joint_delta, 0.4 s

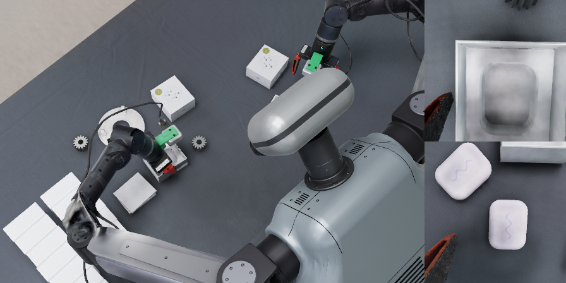R joints 21 112 -72 6 -67 -76, 348 -369 69, -12 32 -94, 94 35 0, 91. L joints -22 150 -86 8 64 33, 450 110 40, -4 -35 -94, -100 9 1, 91. Camera -81 399 1390, 32 -28 -90, -66 -75 0

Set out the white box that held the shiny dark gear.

R500500500500500500501 L505502497504499506459
